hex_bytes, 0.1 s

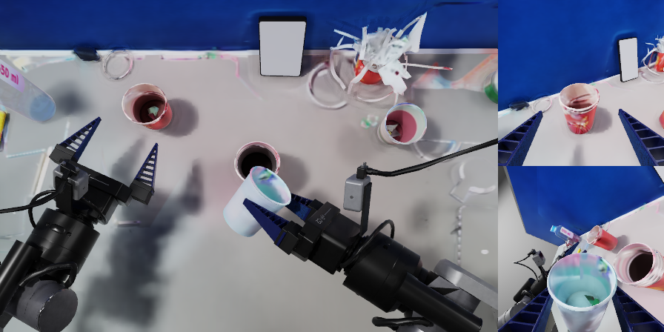R 12 677 28, -80 20 57, 44 84 32, 70. L -209 741 131, 40 21 89, 91 0 -41, 103. Camera 857, -1 99 11, 100 1 0

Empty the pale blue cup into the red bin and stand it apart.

8108008977E98149B4573800800800800800800000
